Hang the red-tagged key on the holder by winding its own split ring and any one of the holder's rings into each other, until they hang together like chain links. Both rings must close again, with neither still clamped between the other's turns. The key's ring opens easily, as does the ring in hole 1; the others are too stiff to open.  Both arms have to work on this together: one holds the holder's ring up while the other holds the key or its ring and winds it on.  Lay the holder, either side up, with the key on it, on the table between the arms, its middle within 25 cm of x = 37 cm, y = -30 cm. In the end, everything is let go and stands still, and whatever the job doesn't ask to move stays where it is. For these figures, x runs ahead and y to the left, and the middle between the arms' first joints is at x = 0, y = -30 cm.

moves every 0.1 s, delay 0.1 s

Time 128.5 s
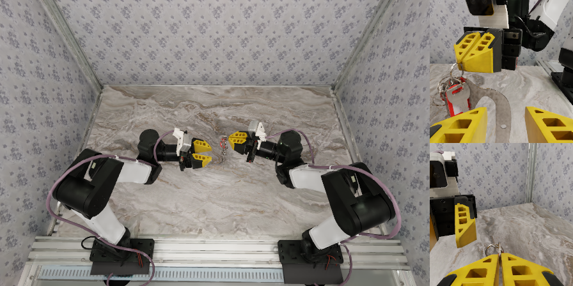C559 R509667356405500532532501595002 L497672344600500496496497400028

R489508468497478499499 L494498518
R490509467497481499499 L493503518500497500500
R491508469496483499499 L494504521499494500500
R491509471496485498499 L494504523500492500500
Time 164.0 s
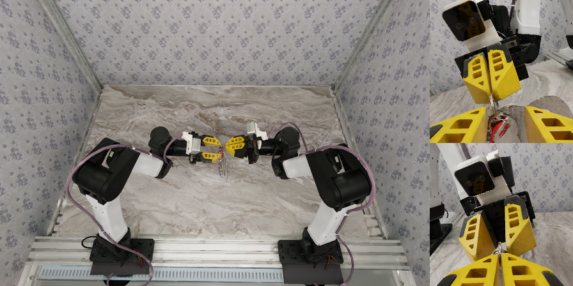C559 R506669349400496498497503600002 L505672347600496492494522403027

L499502504432503505500
L499503503431503505500
L499504503449502504500
L500504502466502503500
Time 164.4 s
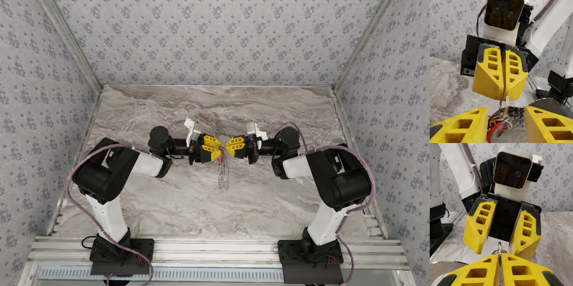C559 R506669349400496497497503600002 L505671348600495493492464407027

L500504501481501502500
L500504501488501501500
L500505501492501501500
L500505500494501501500
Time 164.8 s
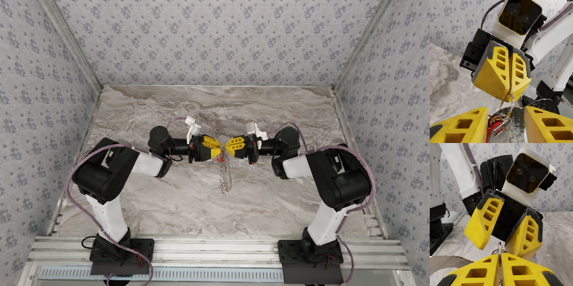C559 R506669349400496497497503600002 L505671348600495494492447415027

L500505500496501501500
L500505500
L500505500
L500505500
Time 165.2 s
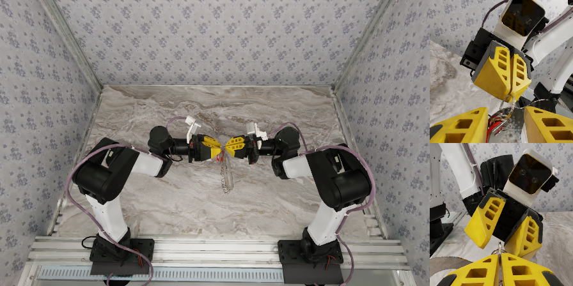C559 R506669349400496497497503600002 L505671348600495494492444418027

L500504500
L500504500
L500505499
L500505499
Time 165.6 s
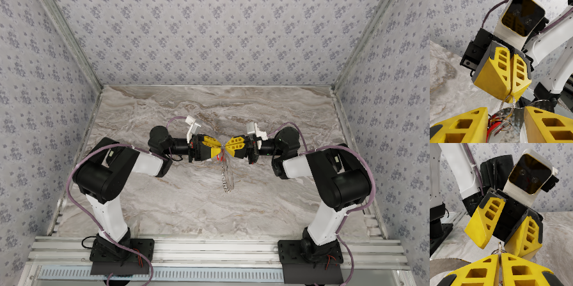C559 R506669349400496497497503600002 L505671349600495494492444417027

L500504499
L500504499
L500504499
L500504499
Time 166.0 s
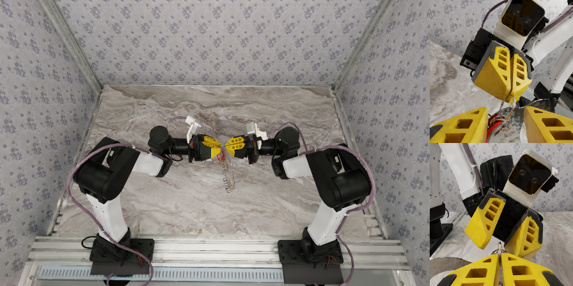C559 R506669349400496497497504600002 L505671349600495493492444417027

L500504499
L500503499
L500502499
L500502499
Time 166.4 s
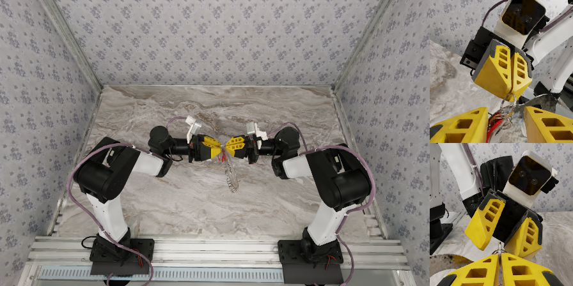C559 R506669349400496497497504600002 L505672348600495493492444417027

hold
hold
hold
hold
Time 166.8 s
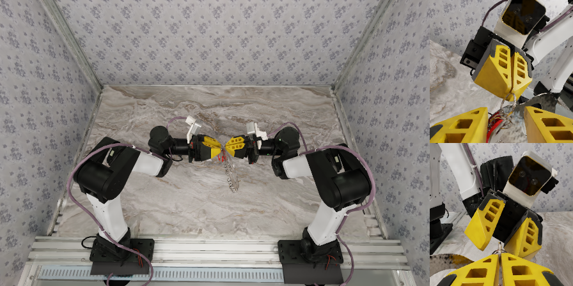C559 R506669349400496497497504600002 L505672348600495493492444418027

hold
hold
hold
hold
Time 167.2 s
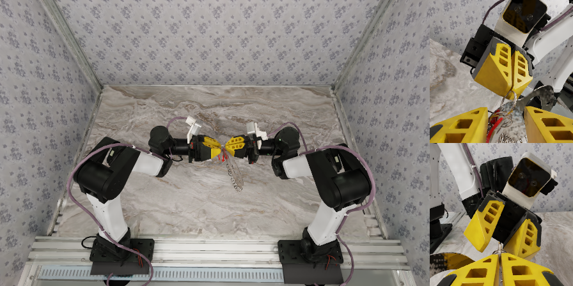C559 R506669349400496498498503600002 L505672348600496493492443418027

hold
hold
hold
hold
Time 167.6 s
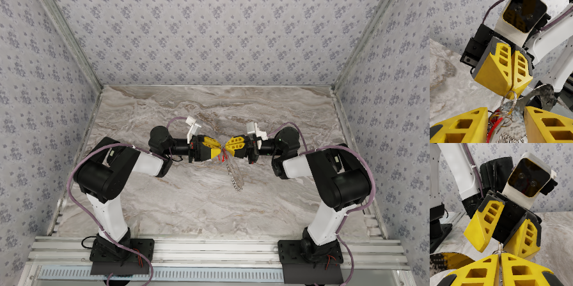C559 R506669349400496498498503600002 L505672348600496493492443418027

hold
hold
hold
hold
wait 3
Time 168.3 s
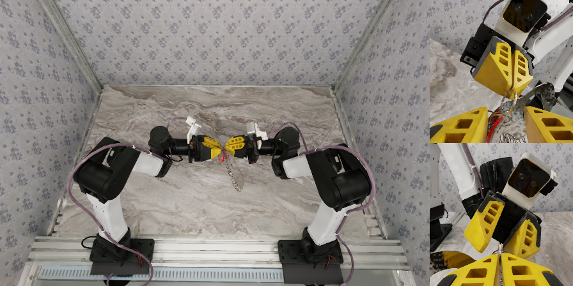C559 R506669349400496498498503600002 L505672348600496493492443418027

hold
hold
hold
L500498501
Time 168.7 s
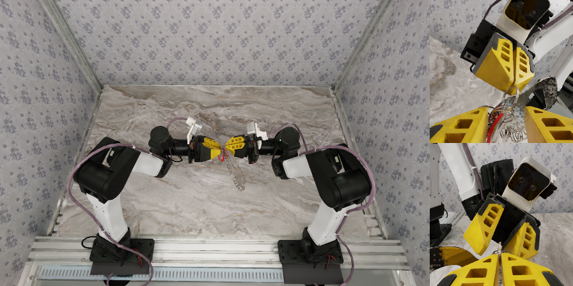C559 R506669349400495498498502600002 L504673348600497492492442419027

R500502499 L501496502
R499504496498497498499 L501491507504497497500
R499504495498496498499 L501490510505495497500
R499505495498496498499 L501490510505495497500
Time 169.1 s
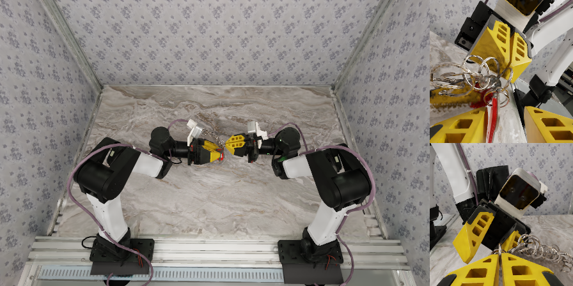C559 R506668350400494501501501600002 L504675346599498489490440421027

R500504495498496498499 L501490509505496497500
R500504495498496498499 L501490508505496497500
R500502495499497499499 L501491508504497497500
R500501497 L501492506503497498500
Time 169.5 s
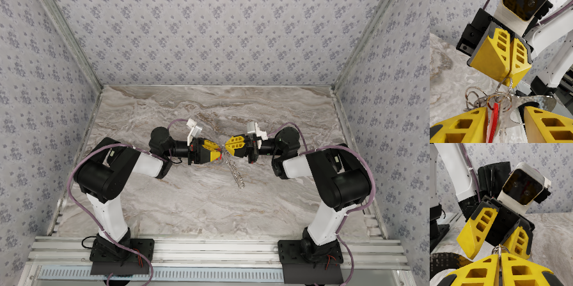C559 R506669349400495499499503600002 L504674347600497491491441420027

L501495504
hold
hold
hold
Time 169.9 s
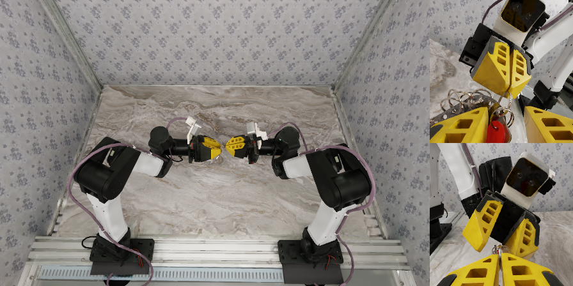C559 R506669349400496498498503600002 L505672348600496493492444418027

hold
hold
hold
hold
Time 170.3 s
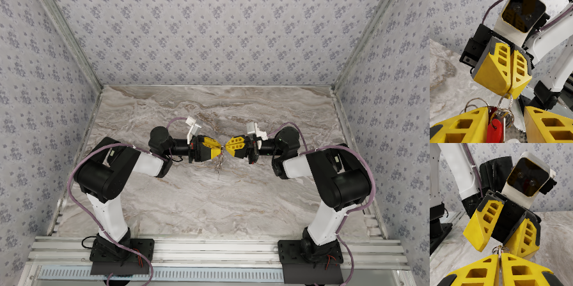C559 R506669349400496498497503600001 L505672348600496493492444418027

hold
hold
hold
hold
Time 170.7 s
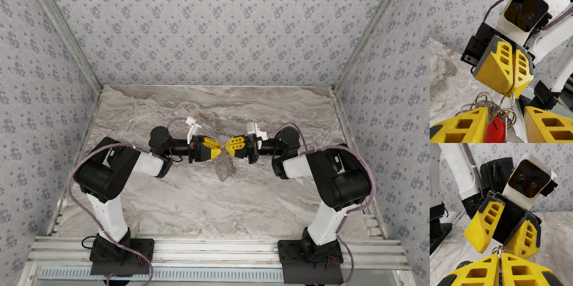C559 R506669349400496497497503600001 L505673348600496493492443418027

hold
L500499499
L500498499
L500498499
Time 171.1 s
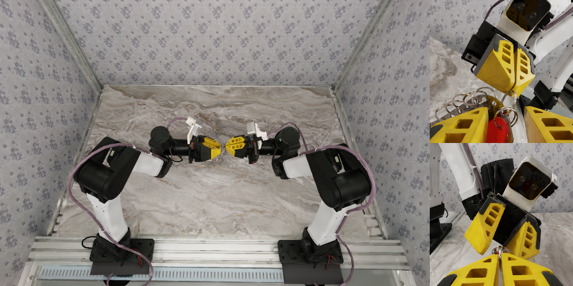C559 R506669349400496498497502600001 L505673348600496493492443419027

L500498499
L500498499
L500498499
L499498499
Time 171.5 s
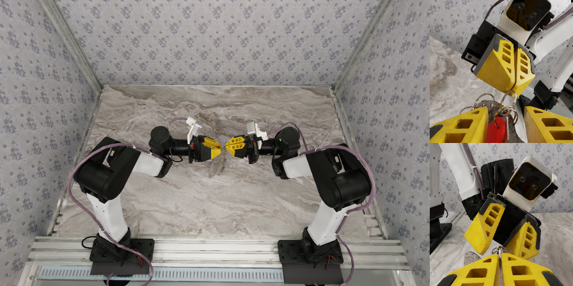C559 R506669349400496498497502600001 L505673348600496493492442419027

L499498499
L500498499
L500499499
hold
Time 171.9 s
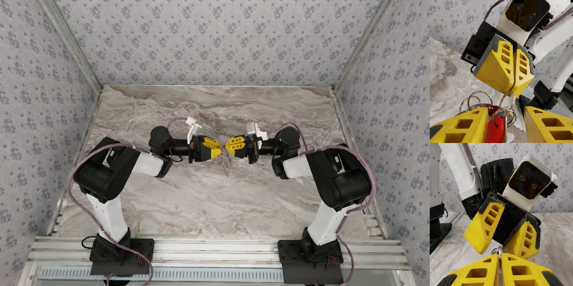C559 R506669349400496498497502600001 L505673348600496493492443418027

hold
hold
hold
hold
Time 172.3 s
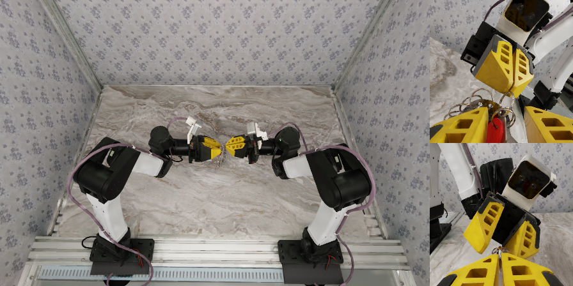C559 R506669349400496498498502600001 L505673348600496493492443418027

hold
hold
hold
hold
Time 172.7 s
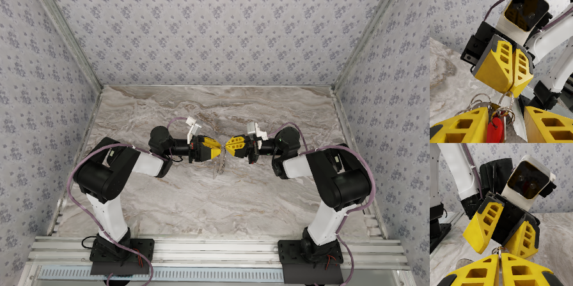C559 R506669349400495498498502600001 L505673348600496493492443418027

hold
hold
hold
hold
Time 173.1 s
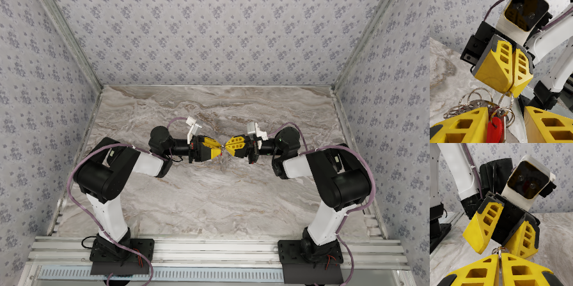C559 R506669349400495498498502600001 L505673348600496493492443418027

hold
hold
hold
hold
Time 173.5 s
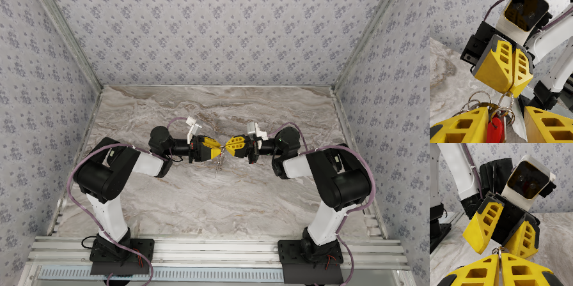C559 R506669349400495498498502600002 L505673348600496493492443418027

hold
hold
hold
hold
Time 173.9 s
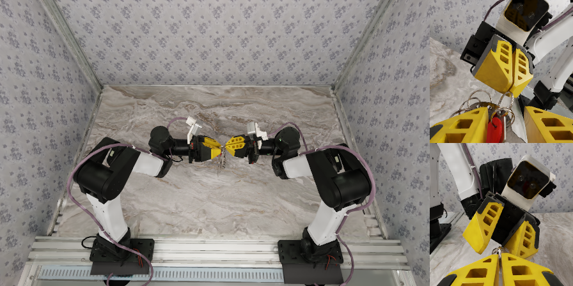C559 R506669349400495498498502600002 L505673348600496493492443418027

hold
hold
hold
hold
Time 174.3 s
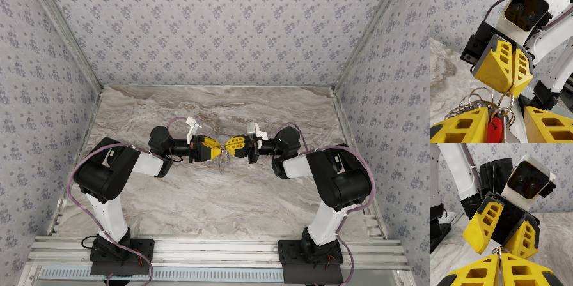C559 R506669349400495498498502600002 L505672348600496493492443418027

hold
hold
hold
hold
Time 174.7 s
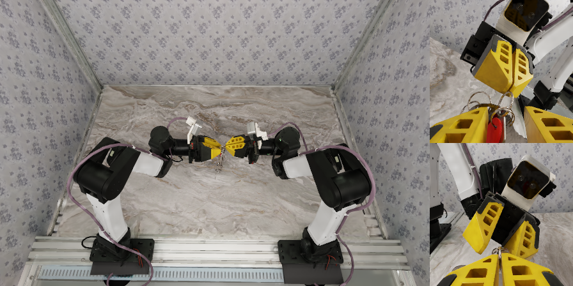C559 R506669349400495498498502600002 L505672348600496493492443418027

hold
hold
hold
hold
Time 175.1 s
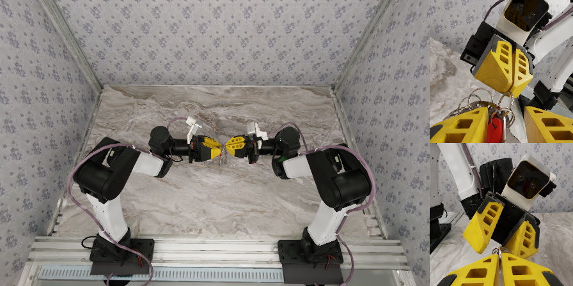C559 R506669349400496498498502600002 L505672348600496493492443418027

hold
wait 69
R499500500500500498499 L500500500500500501500
R499499500500500496499 L500501500501500503500
R500498500501500494499 L500501501501500504500
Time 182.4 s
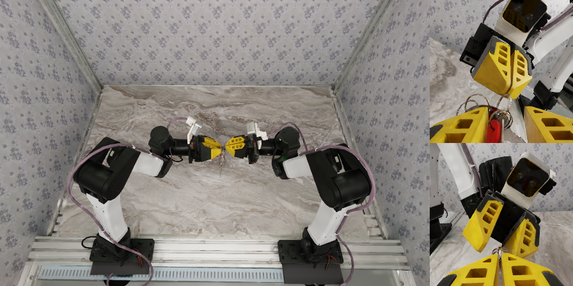C559 R506670349400497498498504600002 L505673348600496493492443418027

R500494500503500494499 L500499501501500505500
R500493501504499494499 L500496501502501505500
R499494503503499494499 L500494501502501505500
R498493503503499494499 L501494502502501505500
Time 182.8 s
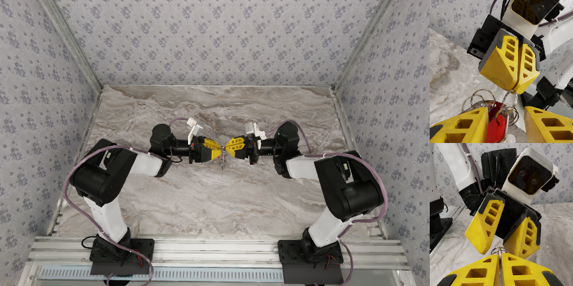C559 R506670349400503498499506600002 L505675348600501493495441419027

R498493502504500493499 L501493503503501505500
R499492502504500495499 L501492503503501503500
R499492502504500497499 L501491502503501502500
R499493502504500499499 L500491502503501501500
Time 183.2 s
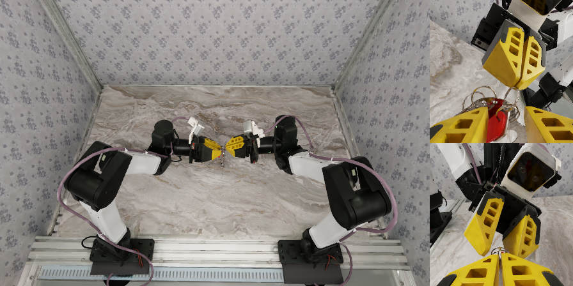C559 R507670349400509498499507600002 L505676348600506493498441419027

R499492503504500500499 L500489502504501500500
R498489503506500501499 L501486502504501499500
R498489503505500501499 L501487502504501498500
R499490502505500501499 L500492501
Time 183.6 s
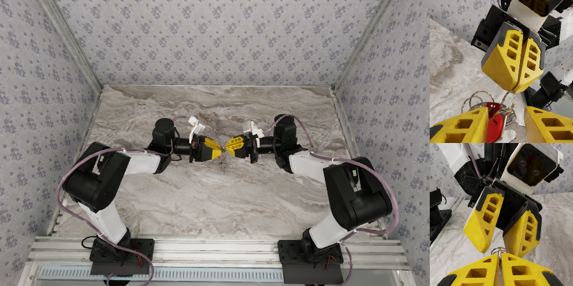C559 R507671349401510498499506600002 L505674349600507493498442419027

R499493501 L499498500
R499497500
hold
hold
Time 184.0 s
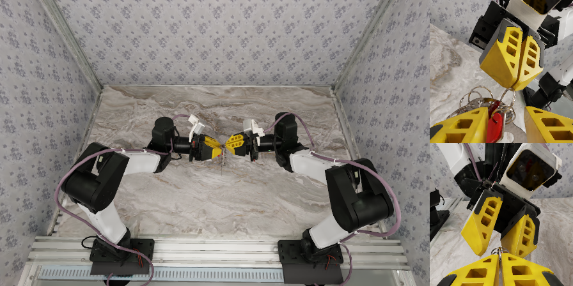C559 R506668350400510499499503600002 L505673348599506492497443418027

hold
hold
hold
hold
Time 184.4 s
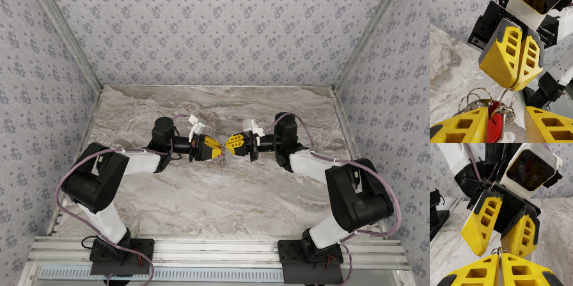C559 R506668350400510499499503600002 L505673348599506492497443418027

hold
hold
hold
hold
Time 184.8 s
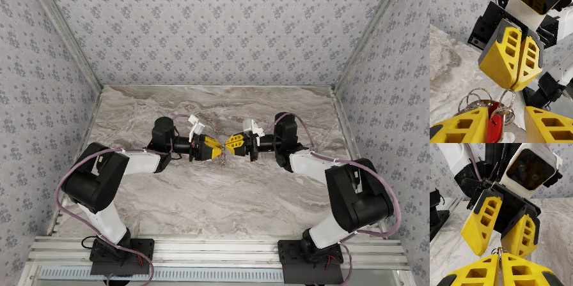C559 R506668350400510499499503600002 L505673348599506492497443418027

hold
hold
hold
hold
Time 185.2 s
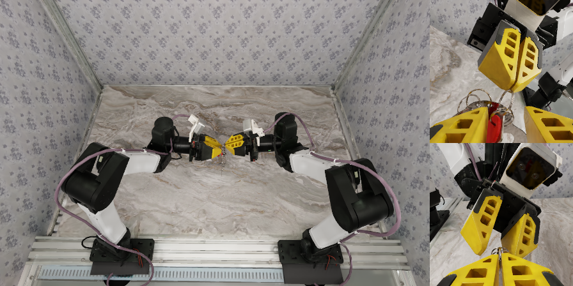C559 R506668350400510499499503600002 L505673348599506492496444417027

hold
hold
hold
hold
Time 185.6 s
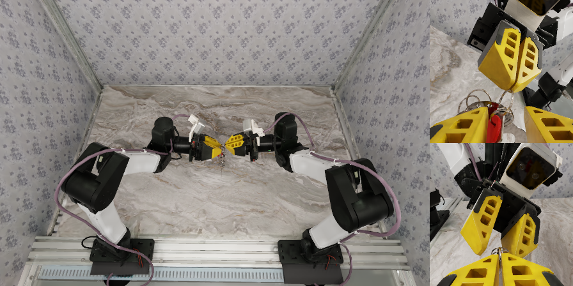C559 R506668350400510499499503600002 L505673348599506492496444417027

hold
hold
hold
hold
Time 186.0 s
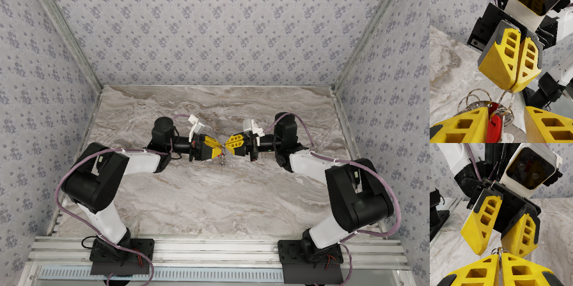C559 R506668350400510499499503600002 L505673348599506492496444417027

hold
hold
hold
hold
hold
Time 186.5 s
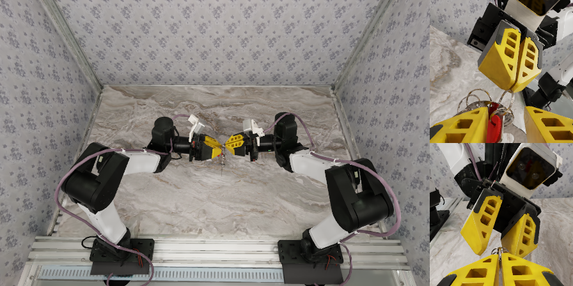C559 R506668350400510499499503600002 L505673348599506492496444417027

hold
hold
hold
hold
